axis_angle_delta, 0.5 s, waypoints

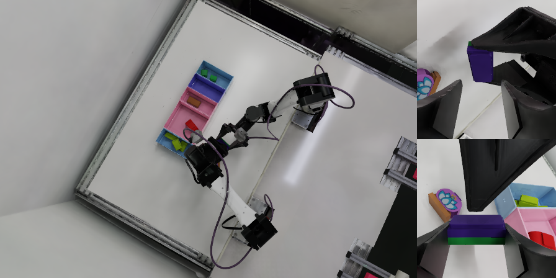R 277 65 128, 25 96 -12, 93 -20 31, 63. L 283 96 162, 13 -64 -76, -40 -73 55, 52. Camera 276 203 1336, 6 -10 -99, -88 -48 0

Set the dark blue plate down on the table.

right gripper: 5.1
left position: -0.1 -0.2 -0.6; rotation: 0.09 0.98 0.16 1.4; gripper: 5.2
